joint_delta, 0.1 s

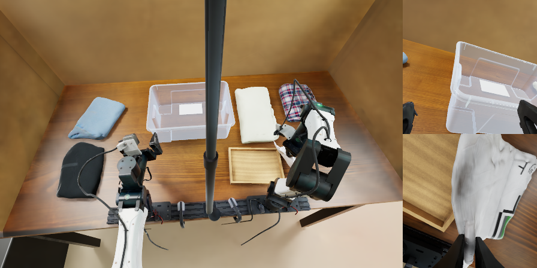R joints -28 75 54 -72 0 -59, 167 -339 121, -6 2 -100, 47 -88 -4, 9. L joints 0 2 0 -4 4 -18, 245 238 182, 99 -6 -8, -3 -95 32, 94. Camera -192 36 874, 54 -3 -84, -6 -100 -1

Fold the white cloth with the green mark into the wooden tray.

R564450499479497425491
